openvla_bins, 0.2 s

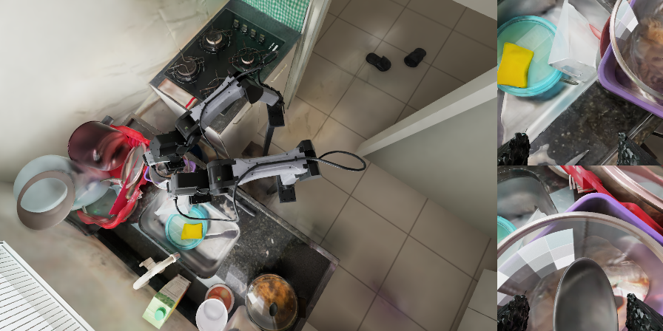R -340 7 737, -61 49 62, -47 -86 21, 60. L -202 94 651, -53 28 80, -18 -96 22, 54. Camera 901, -2 -22 -98

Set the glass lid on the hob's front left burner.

128 128 128 128 128 128 161 128 128 128 128 128 128 150
